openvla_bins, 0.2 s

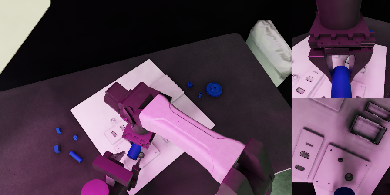R -27 145 670, 5 38 92, 89 40 -21, 29. L -46 184 661, 43 -62 65, 89 40 -21, 50. Camera 757, 0 -47 -88

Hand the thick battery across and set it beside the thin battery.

128 128 128 128 128 128 0 129 125 130 128 127 128 171
